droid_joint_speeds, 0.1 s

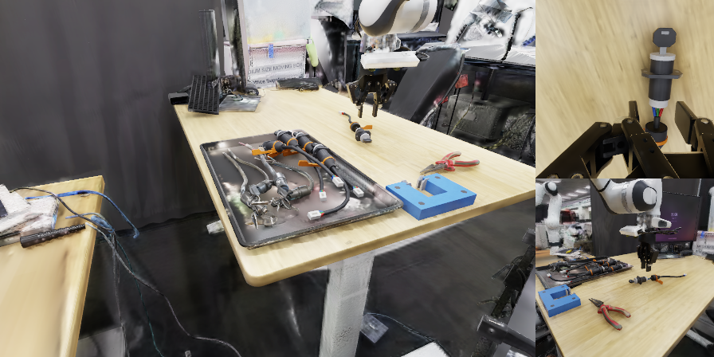R joints -30 42 10 -87 -9 128 21, 664 -268 79, 0 -2 -100, 64 77 -2, 40. Camera 206 534 346, 66 -58 -48, -67 -74 -3

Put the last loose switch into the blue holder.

[0.02, 0.07, -0.02, 0.05, 0.00, -0.01, 0.05, 0.55]
